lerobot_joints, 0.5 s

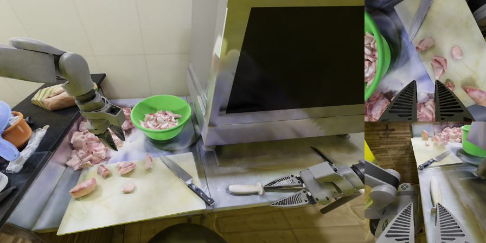R joints -102 -78 23 -91 35 23 70, 287 -297 63, 3 74 -67, 100 -4 1, 53. L joints -87 67 154 -119 -19 20 -57, 459 299 151, 8 -8 -99, -95 28 -10, 44. Base. Camera 59 27 625, 75 1 -66, 1 -100 0
{"right_j1.pos": -102.5, "right_j2.pos": -78.4, "right_j3.pos": 23.1, "right_j4.pos": -91.1, "right_j5.pos": 34.9, "right_j6.pos": 22.9, "right_j7.pos": 70.1, "right_grip.pos": 45, "left_j1.pos": -87.2, "left_j2.pos": 67.2, "left_j3.pos": 153.7, "left_j4.pos": -118.7, "left_j5.pos": -19.2, "left_j6.pos": 20.3, "left_j7.pos": -57.2, "left_grip.pos": 37, "forward.pos": 0.0, "left.pos": 0.0, "turn_left.pos": 0.0}

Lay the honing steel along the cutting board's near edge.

{"right_j1.pos": -97.2, "right_j2.pos": -82.8, "right_j3.pos": 16.6, "right_j4.pos": -89.9, "right_j5.pos": 38.1, "right_j6.pos": 22.7, "right_j7.pos": 69.3, "right_grip.pos": 45, "left_j1.pos": -87.2, "left_j2.pos": 67.1, "left_j3.pos": 153.7, "left_j4.pos": -118.7, "left_j5.pos": -19.3, "left_j6.pos": 20.2, "left_j7.pos": -57.2, "left_grip.pos": 38, "forward.pos": 0.0, "left.pos": 0.0, "turn_left.pos": 0.0}
